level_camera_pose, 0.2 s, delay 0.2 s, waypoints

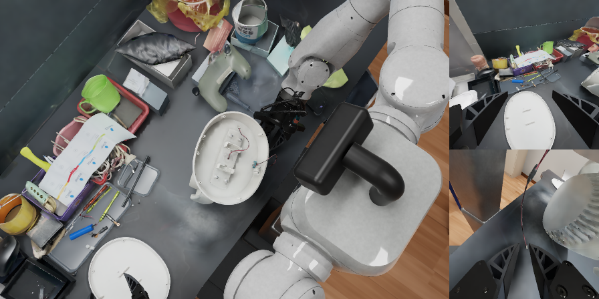R 116 1174 289, -37 67 -65, -92 -37 14, 19. L -251 990 -79, -41 58 70, 86 0 51, 90. Camera 1209, 0 97 23, 100 0 0
R529794322463567435408463514019 L437747230459558570586500551090

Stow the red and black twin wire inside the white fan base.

R528795321463566435408463514018
